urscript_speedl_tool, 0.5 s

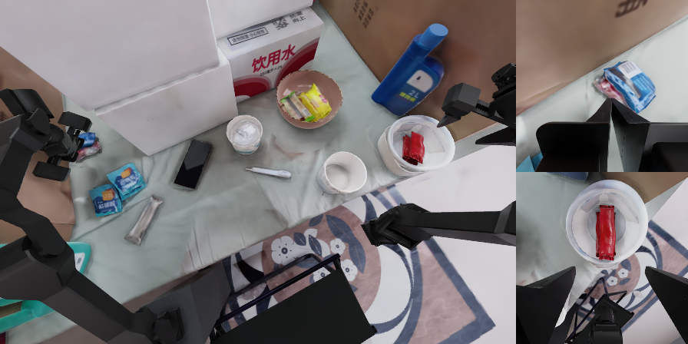R 474 389 231, 3 100 7, 87 1 -50, 85. L -563 527 248, -52 83 19, 21 -9 97, 0. Camera 594, 0 95 32, 100 0 0

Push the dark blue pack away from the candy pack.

speedl(in_tool([0.000, 0.000, 0.000, 0.00, 0.00, 0.00]), a=5) # right
rq_move(0) # right
speedl(in_tool([-0.018, 0.001, 0.051, -0.03, 0.03, 0.01]), a=5) # left
rq_move(255) # left
